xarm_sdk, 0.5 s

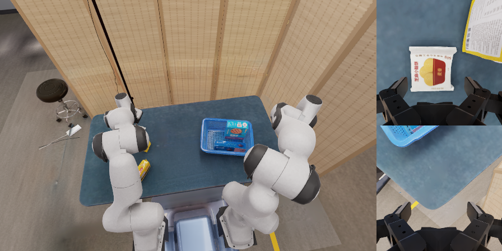R 364 -577 268, -1 -1 -100, 75 -66 0, 85. L 644 358 80, -3 0 -100, -95 31 2, 85. Camera -151 6 1261, 55 -2 -84, -8 -100 -2
right.set_servo_cartesian([363.7, -577.0, 267.9, -179.9, 1.1, 48.6])
right.set_gripper_position(846)
left.set_servo_cartesian([643.9, 358.4, 80.2, 178.6, -0.5, -108.3])
left.set_gripper_position(849)

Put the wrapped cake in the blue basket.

right.set_servo_cartesian([355.3, -583.9, 274.1, -180.1, 0.2, 48.3])
right.set_gripper_position(845)
left.set_servo_cartesian([652.1, 359.6, 69.9, 180.3, -0.3, -107.8])
